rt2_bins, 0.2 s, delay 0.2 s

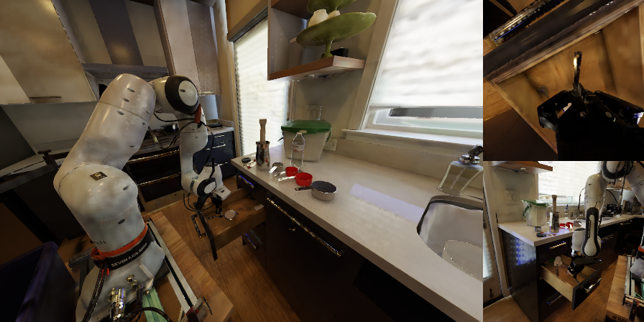R 386 83 -246, 1 0 -100, 66 75 0, 9. Camera 54 -466 379, 64 65 -41, 69 -72 -7

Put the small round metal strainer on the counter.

0 117 94 157 135 137 130 255
